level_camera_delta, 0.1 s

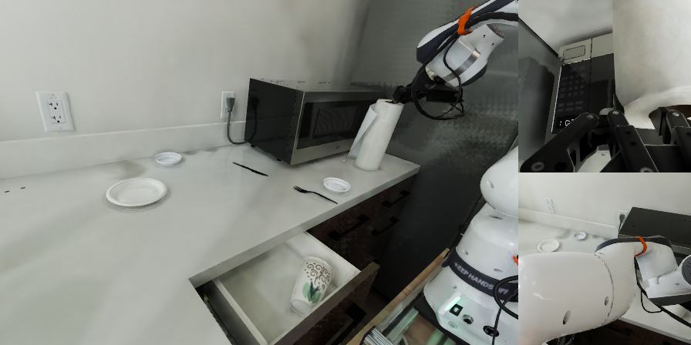R 553 114 1003, -19 72 67, -96 1 -29, 31. Camera 396, 5 42 90, 99 -11 0

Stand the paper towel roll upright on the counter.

R497504495499499501470
